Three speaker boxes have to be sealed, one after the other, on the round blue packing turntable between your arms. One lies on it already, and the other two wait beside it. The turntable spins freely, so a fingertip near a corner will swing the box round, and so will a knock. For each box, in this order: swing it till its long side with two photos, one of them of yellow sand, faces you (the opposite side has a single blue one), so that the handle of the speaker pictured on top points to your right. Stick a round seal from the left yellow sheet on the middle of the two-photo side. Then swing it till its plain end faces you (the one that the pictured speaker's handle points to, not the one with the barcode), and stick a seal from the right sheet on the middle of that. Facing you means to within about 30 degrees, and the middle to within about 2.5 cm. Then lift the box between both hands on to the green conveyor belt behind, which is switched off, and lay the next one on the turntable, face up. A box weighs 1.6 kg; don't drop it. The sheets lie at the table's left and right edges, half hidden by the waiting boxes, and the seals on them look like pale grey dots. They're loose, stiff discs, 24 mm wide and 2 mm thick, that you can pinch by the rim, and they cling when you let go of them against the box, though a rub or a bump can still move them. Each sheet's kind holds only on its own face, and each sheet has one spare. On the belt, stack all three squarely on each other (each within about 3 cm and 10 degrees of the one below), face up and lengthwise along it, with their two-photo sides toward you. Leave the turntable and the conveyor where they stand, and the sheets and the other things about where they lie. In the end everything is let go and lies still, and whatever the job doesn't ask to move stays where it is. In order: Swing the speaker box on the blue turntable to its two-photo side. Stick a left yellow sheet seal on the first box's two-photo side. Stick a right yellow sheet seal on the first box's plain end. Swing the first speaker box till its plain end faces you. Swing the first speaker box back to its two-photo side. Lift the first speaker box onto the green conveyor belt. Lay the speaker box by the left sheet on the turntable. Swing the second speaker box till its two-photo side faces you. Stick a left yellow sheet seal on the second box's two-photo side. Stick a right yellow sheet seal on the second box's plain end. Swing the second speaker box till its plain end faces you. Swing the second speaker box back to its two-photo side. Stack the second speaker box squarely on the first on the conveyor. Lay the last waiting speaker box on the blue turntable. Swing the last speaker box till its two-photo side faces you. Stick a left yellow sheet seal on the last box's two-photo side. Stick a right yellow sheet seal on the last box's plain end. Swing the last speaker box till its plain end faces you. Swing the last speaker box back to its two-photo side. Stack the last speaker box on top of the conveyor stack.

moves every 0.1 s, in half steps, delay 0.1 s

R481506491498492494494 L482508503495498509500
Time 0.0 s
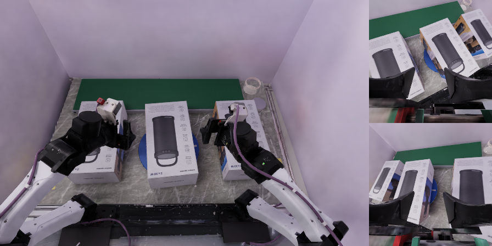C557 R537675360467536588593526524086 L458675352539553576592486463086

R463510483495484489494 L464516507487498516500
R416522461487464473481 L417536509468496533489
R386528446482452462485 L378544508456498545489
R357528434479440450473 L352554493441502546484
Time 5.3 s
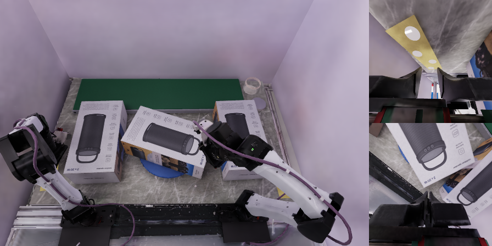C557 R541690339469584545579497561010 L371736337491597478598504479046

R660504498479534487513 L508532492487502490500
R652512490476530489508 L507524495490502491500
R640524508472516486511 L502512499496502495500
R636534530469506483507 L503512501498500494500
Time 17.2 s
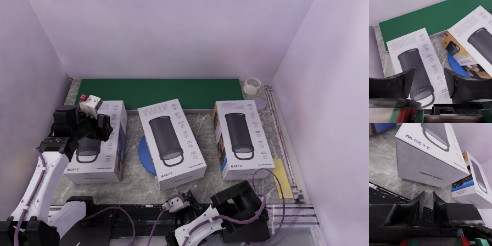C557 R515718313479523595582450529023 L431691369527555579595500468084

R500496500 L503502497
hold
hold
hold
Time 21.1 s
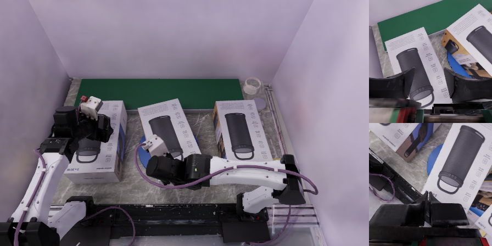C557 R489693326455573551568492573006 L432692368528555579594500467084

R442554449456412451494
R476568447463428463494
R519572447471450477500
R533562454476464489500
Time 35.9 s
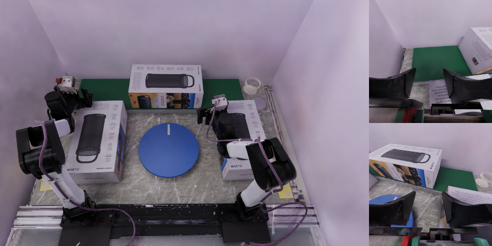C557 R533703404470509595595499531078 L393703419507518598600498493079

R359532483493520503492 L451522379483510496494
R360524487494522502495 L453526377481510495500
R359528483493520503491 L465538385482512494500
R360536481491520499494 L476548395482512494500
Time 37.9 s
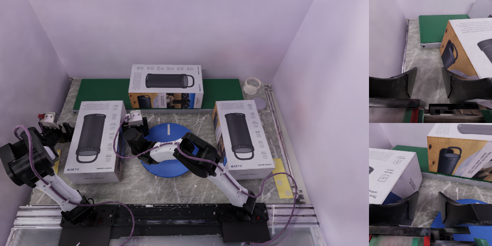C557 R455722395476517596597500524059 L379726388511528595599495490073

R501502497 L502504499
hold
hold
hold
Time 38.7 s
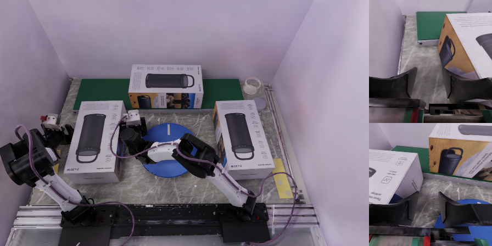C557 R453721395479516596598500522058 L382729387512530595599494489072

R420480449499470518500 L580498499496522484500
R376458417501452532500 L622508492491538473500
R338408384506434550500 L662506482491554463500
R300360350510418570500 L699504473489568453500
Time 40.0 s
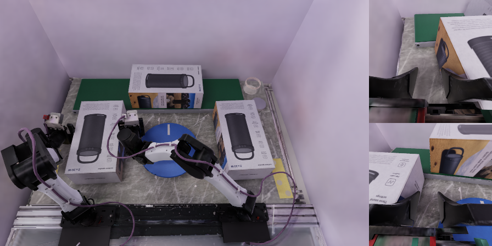C557 R452721395481516597598502519053 L385725386512529595599495489068

R363178345526422602500 L712412474503568460500
R381182342527420599500 L725420468501570461500
R391190344527422599505 L731428466499568461500
R400206349528420597505 L737440465499568461500
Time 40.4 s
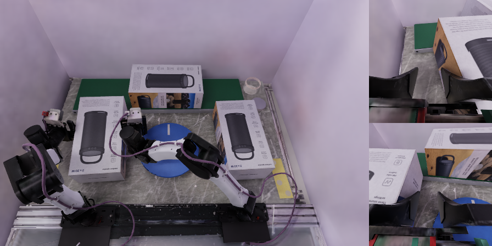C557 R457714393481515597598504518053 L389715385512526596599498488068

R405218358528420597505 L737446465500566463500
R409228365530420596500 L738446472503566466500
R407234372532418597505 L735438477507566471500
R402238381535416598500 L732428485514564472500
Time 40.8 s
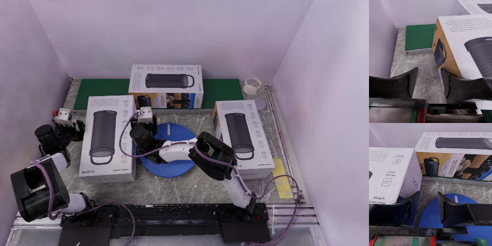C557 R469710391484517597599502516053 L402712383515526595599495486068

R400242386537414599500 L729420488520564474500
R396246392538412597500 L728416491521562474500
R393248395540410596500 L726406492525562472500
R389248401544406594500 L725394494529560471500
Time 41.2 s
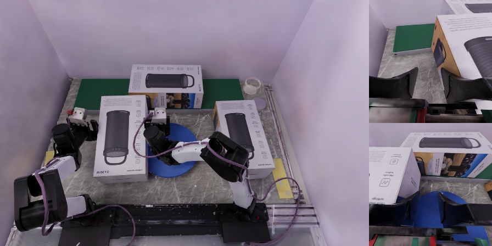C557 R484710390489517598599502511053 L416711384517527595599495484068

R388250404546404594500 L725384494533560469500
R387252406547404591500 L727374493538558467500
R385256407549404590500 L729364493541558463500
R384258410550404588500 L728352491545558462500
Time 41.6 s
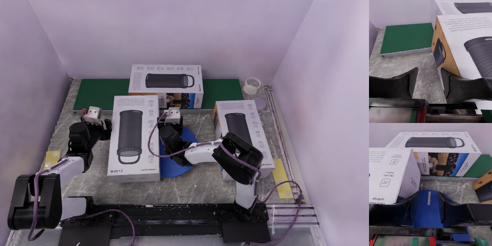C557 R499709390491518598600501509053 L431711385518528594598494483068

R383262413552402587500 L730344490547558456500
R384268414553400584500 L735338490550558453500
R385272418554400582500 L739332491550558449500
R385276422555402579500 L739322491553556445500
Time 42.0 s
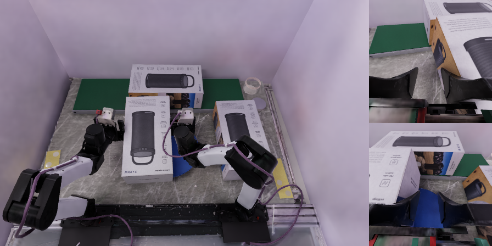C557 R510710390490519598600501510053 L443712384518528594598493483068

R384276425557402578500 L739310491554556443500
R375284431557404578500 L732306494556556442500
R371294435559406577500 L726302496557554439500
R363308443557408574500 L710310499557552439500
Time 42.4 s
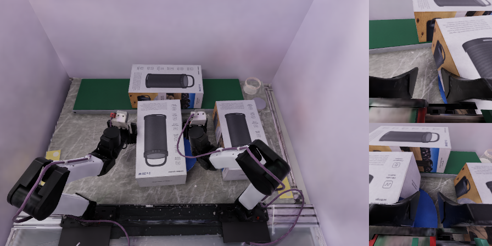C557 R522712389489521597599500511053 L454716383518530594598492484068

R363322447555412570500 L697318500557550439500
R349324446555412570500 L686324500555552440500
R344334444552414567500 L681330498553554441500
R334354442545414561505 L673350493545556446500
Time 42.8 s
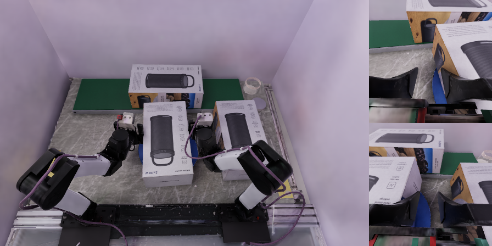C557 R527712390488517598599501512053 L460717384516527595599492485067

R327374440539412557500 L667370489538556451500
R322390438533410553500 L664386483532556456500
R321404434527410549500 L664400477524558459500
R318420429520408543500 L661416471519560464500
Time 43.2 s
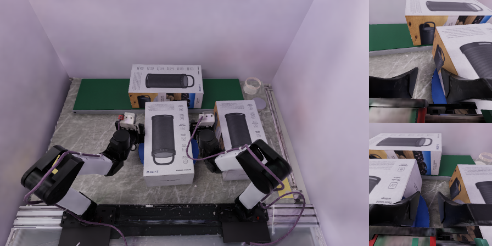C557 R529711391489513598599501511053 L461716385517523596599492485067

R317436425514406539500 L662430467515560468500
R339460433509416531500 L639456470507552475500
R362484441501426523500 L615480474500542485500
R398500454498440516500 L578496480496528491500
R433514465495456509500 L542512487493514499500
R471526471493468503500 L506524489491502504500
R508538477490480496500 L468536490488492512500
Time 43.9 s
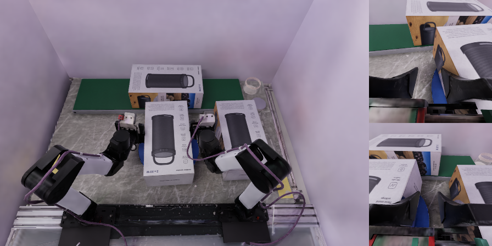C557 R529711391488513598599501512055 L460716385516523596599493486068

R514538477490480496500 L465536489487494510500
R517530478492482497500 L462532488489496509500
R509516481495484498500 L473518492492498506500
R510504487500490500500 L483506496
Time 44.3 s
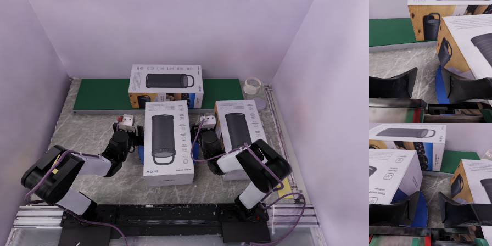C557 R530716389482518597598501518058 L457721383514528595599495487071

R506498489502492499500 L493496499
R506498489502494499500 L496492500
R509498490 L496492500
R509498490 L494492500
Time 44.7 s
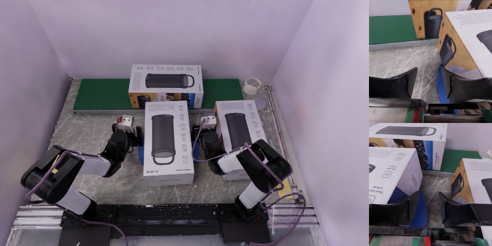C557 R530717389481519596598501520058 L456722383514530594599495487071

R508496492 L494490500
R505492496 L494490502
R502490499 L496494502
R500492500 L497498503
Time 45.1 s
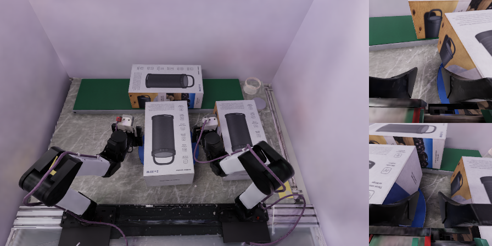C557 R531717387479519596598501521058 L456721383514530594599496486071

R501496502
hold
hold
hold
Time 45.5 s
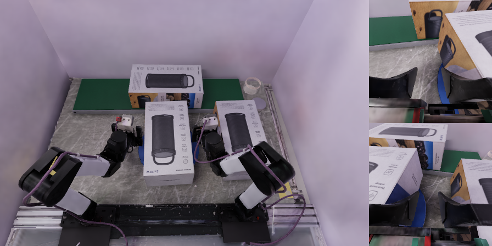C557 R531716388479517596598501522058 L456721383514530594599496487071

hold
R500504500
R500504500
R500504500
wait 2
R502484499491500499500 L500478500496500500500
R504464500483498496500 L498458501488500503500
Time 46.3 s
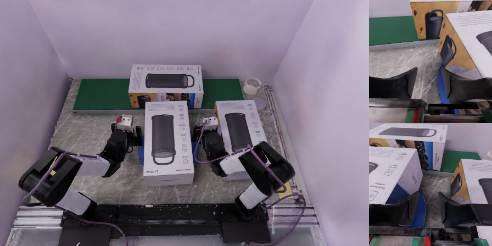C557 R531716388479518596598501522058 L456721383513530594599496487071

R505418496466496492500 L489408500473502503500
R498376496454494489500 L483368496460502504500
R464396461444480480492 L450384484445502514500
R440456419430468467492 L422438463430500525500
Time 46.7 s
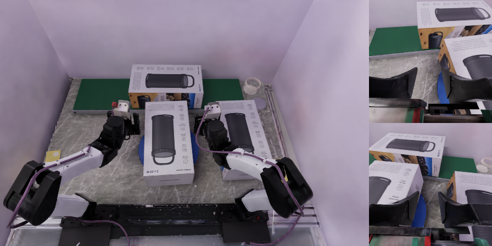C557 R531697390478522595597501523057 L453700388511532594599496490071

R403532374423454452484 L375536440416498542494
R376562344426442447490 L343592425411498552494
R366564337436438446483 L328606412411502552492
R374554345443440448490 L330592406416506548500
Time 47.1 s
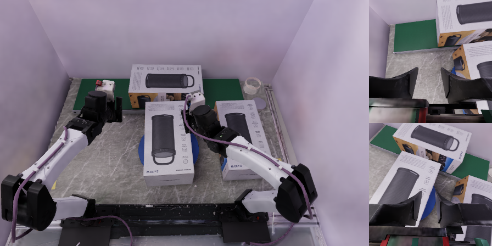C557 R513690377462549579589494546040 L433693386496557582600510498066

R378536354451442451483 L342566397423510539493
R377520357455442456490 L352552391426514531500
R377516357458442457483 L364550373426518520493
R380514355459442454490 L373550363424520510500
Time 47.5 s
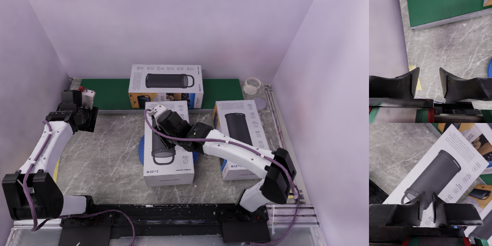C557 R490694356453572552567491573021 L404702374479580557596528496059

R388518356461442454487 L392550346426522499493
R397522359464440455494 L406548338426524488500
R438548383468452459490 L432548327431526475493
R472568408475462465500 L447546323435526464495
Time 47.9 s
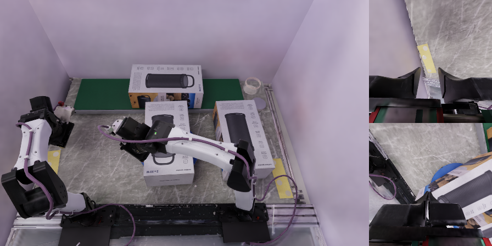C557 R466695338454585526541495591002 L381708352477593527595528486051

R523576441482478473500 L464560346442524466494
R540568466490486482500 L473572373447522472500
R556548474494492490500 L475588426457518490500
R559514475497494497500 L473602457459512506500
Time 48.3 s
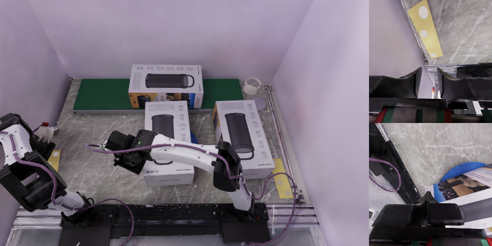C557 R466709329465593512530499595000 L370716331487599502597513477045

R572478470 L475582482473508513500
R587472465 L476556495483504516500
R612478462 L487526501492504512500
R629486461501502497500 L499514498494504507500
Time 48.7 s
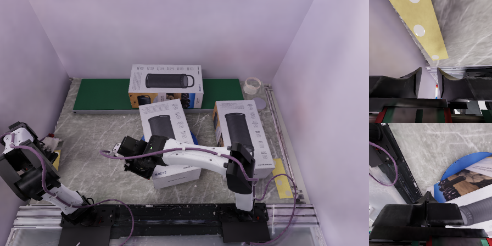C557 R475709325462592511528500596000 L365727328483598490595514473045

R647492473502508495500 L510512494494502500500
R654494485503514497500 L519514488491502495500
R655496508505524502500 L522514486492502492500
R654498531506534508500 L522514486492502492500
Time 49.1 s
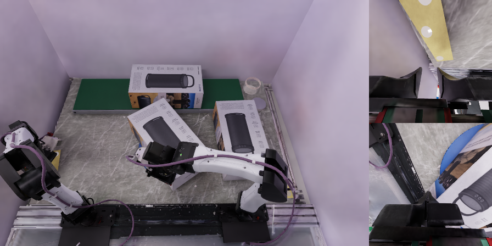C557 R495707321459591512530501595000 L363727329478597490594518473045

R640500545511540515500 L521514487492502492500
R626502551512542519500 L516510491495500493500
R596502547513538516500 L510504494
R572500543513536514500 L507500495
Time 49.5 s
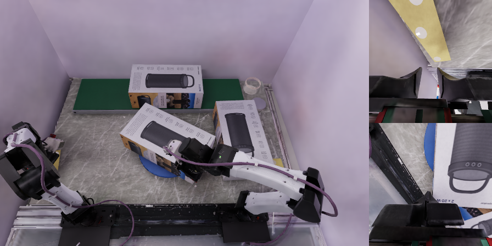C557 R516707327453585524547501588000 L365729328480597488594516471045

R541484526509524507500 L507500495
R525470513505518502500 L505500496
R510440494504512498500 L504500498
R503412481501508497500
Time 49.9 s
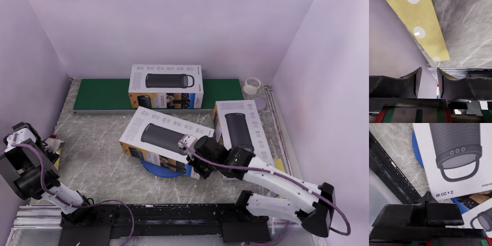C557 R523705331451581533556500583000 L365729327481597488595515471045

R499406477501506497500
R501426476498506494500
R514470481494508490500
R519494488495508487500
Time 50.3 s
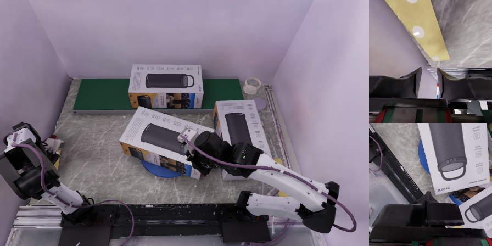C557 R520691329448578535556500583000 L365729327481597487595515471045

R518500492496506491500
R513496495498506494500
R509494496498504496500
R507492497498504496500
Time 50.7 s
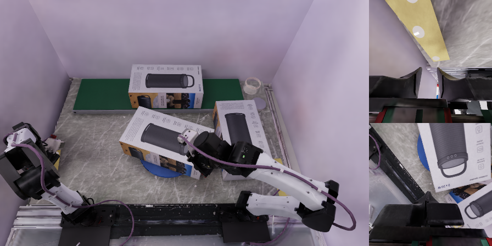C557 R522692328452581534557499582000 L365729327481597487595515471045

R505492496
R501492497
hold
hold
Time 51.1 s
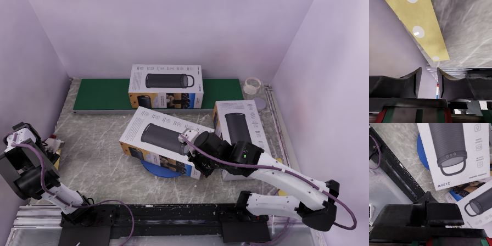C557 R523691327453581535558499581000 L365729327481597487595515471045

hold
hold
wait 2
R516498513499506498514 L501508497497500499500
R534498525498512496506 L502516495494500496500
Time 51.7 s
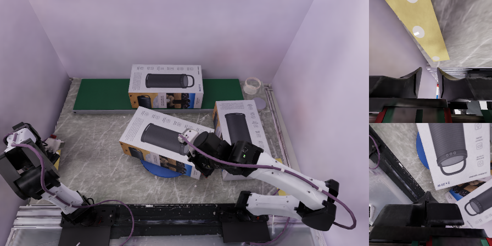C557 R523691327454582535559499581000 L365729327481597487595515471045

R581498544496526491508 L507536491488500492500
R622498557493538488500 L511552485481500486500
R656498545490544487510 L514558481478502483500
R669496525486544488508 L514556481480502484500
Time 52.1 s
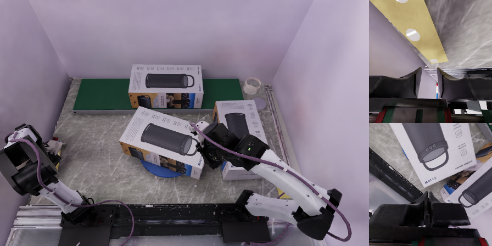C557 R535691336465584541574498567008 L367733326486597482595508471045

R664500503483540490513 L513544484484502487500
R653506492478536490508 L509536485487502490500
R637520512474530489511 L506526489491502495500
R627530538469524489507 L503518492494502496500
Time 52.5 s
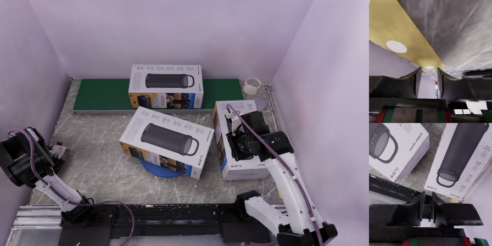C557 R563689341485588545592496538022 L368739324493596474596499471045

R627538564468518492510 L502512495497502497486
R634544581467516494506 L502512495497502497486
R648542572473514498509 L505512496497502497477
R659530563482514499506 L507514497497502497487
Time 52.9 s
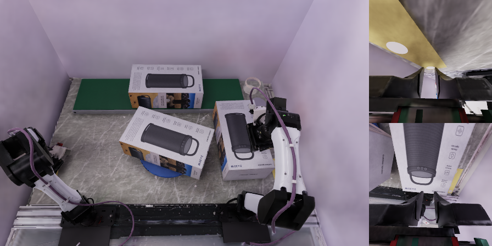C557 R585696350498596527598497518033 L368740323493596473596499470030

R659530544485514500509 L506508498498502496488
R655540528481512501505 L506504498498500496494
R616572512471506499500 L506482500503500497494
R583596502465502495500 L505458502506500498494
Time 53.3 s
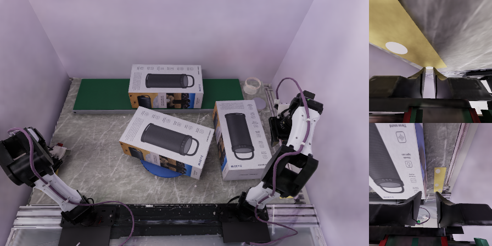C557 R614703359501599515600499503042 L368740323492596472595499470023

R544620497459498491500 L518414506519500494504
R524634494456496488500 L528372510534500492500
R511622491460496488500 L553342523550502494500
R502604488466500491500 L578338530556504494500
